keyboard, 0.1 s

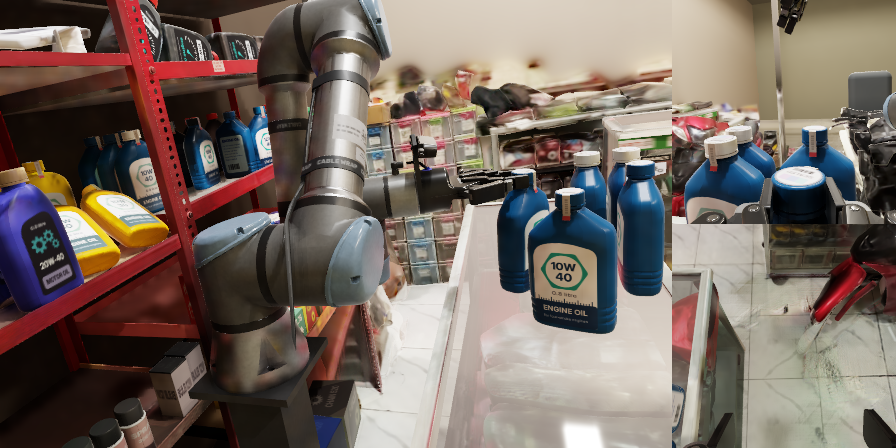R 741 -16 724, 17 89 43, 94 -2 -34, 87. L 276 197 778, 99 0 -11, -11 5 -99, 37. Camera 391, -5 28 96, 99 16 0

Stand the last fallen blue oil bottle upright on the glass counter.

L> f1 x37
